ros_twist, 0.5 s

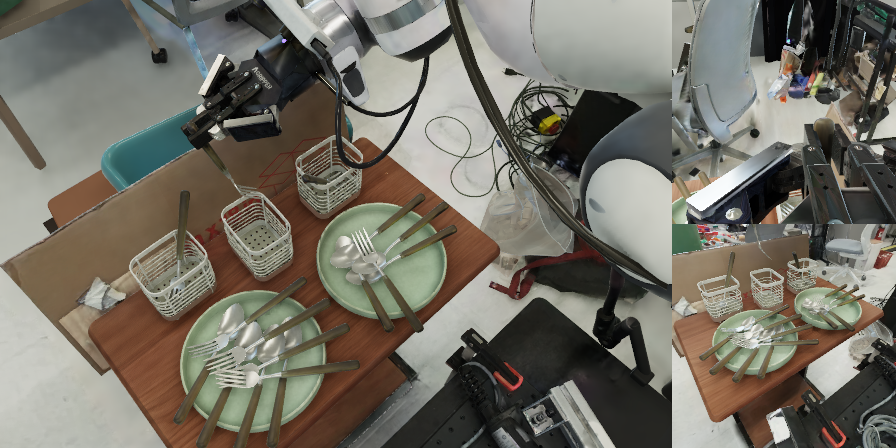R 696 88 319, 10 95 -29, 99 -11 0, 15. Camera 236 252 822, 42 -35 -84, -64 -77 0

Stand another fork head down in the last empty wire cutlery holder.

twist: {linear: {x: 0.000, y: 0.001, z: -0.023}, angular: {x: 0.00, y: 0.00, z: 0.00}}
gripper: {position: 0.000}
